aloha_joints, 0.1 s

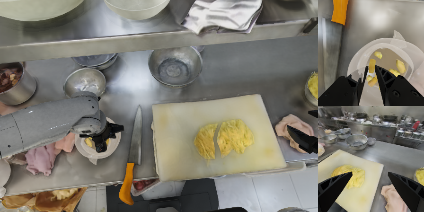R joints 11 56 -7 -129 55 31 49, 259 -411 227, 75 32 -58, 40 -92 1, 89. L joints 161 39 -135 -115 17 -23 -55, 339 202 29, 1 0 -100, -6 100 0, 27. Camera 110 29 773, 42 -5 -91, -12 -99 0
[2.808, 0.676, -2.363, -1.999, 0.297, -0.394, -0.954, 0.30, 0.198, 0.978, -0.123, -2.243, 0.952, 0.535, 0.850, 0.99]

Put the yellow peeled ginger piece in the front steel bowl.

[2.814, 0.703, -2.328, -1.985, 0.307, -0.375, -0.914, 0.30, 0.198, 0.978, -0.123, -2.243, 0.952, 0.535, 0.850, 0.99]
